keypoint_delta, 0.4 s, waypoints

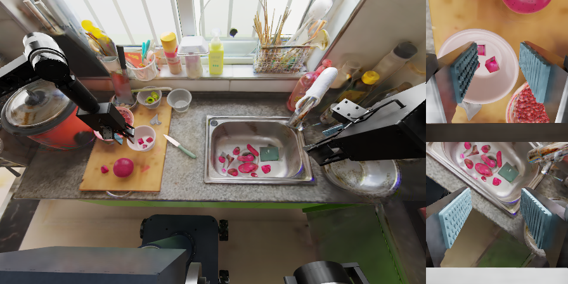R 222 329 157, 3 96 30, 79 -20 58, 48. L -346 610 301, 0 100 0, -100 0 -8, 39. Base. Camera 920, -1 90 43, 100 1 0

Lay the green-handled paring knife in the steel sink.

R480483501497500496503498502 L478477488490500498512499500 B500500503
